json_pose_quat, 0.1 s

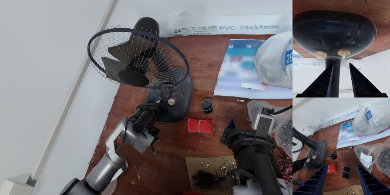R 451 -105 244, 80 30 -51, 9 -91 -39, 65. L 543 259 91, 69 16 -70, -22 98 0, 39. Camera 174 -180 984, 35 46 -82, 31 -88 -36
{"right": {"position": [0.451, -0.105, 0.244], "rotation": [0.200, -0.868, 0.052, -0.451], "gripper": 0.065}, "left": {"position": [0.543, 0.259, 0.091], "rotation": [0.383, -0.102, 0.917, 0.042], "gripper": 0.039}}

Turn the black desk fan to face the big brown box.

{"right": {"position": [0.455, -0.077, 0.248], "rotation": [0.243, -0.858, 0.080, -0.445], "gripper": 0.057}, "left": {"position": [0.540, 0.263, 0.090], "rotation": [0.380, -0.144, 0.912, 0.059]}}
